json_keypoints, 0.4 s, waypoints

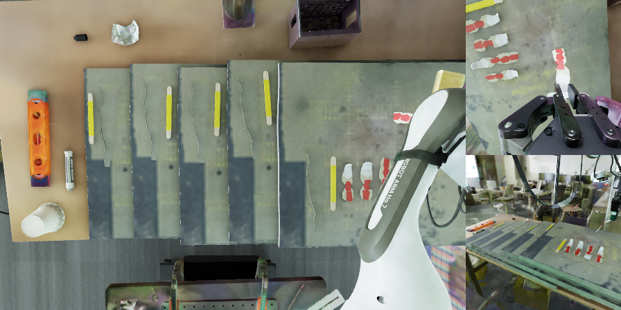R 633 -405 232, -1 1 -100, 98 -22 -1, 16. Camera 614 9 1046, -6 -1 -100, 2 -100 1
{"arm": {"points": [634.0, -405.7, 351.7, 615.5, -401.0, 231.8, 651.0, -409.0, 231.5]}}

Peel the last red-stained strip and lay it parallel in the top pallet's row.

{"arm": {"points": [635.2, -406.0, 352.8, 624.3, -403.9, 232.9, 643.9, -408.3, 232.7]}}
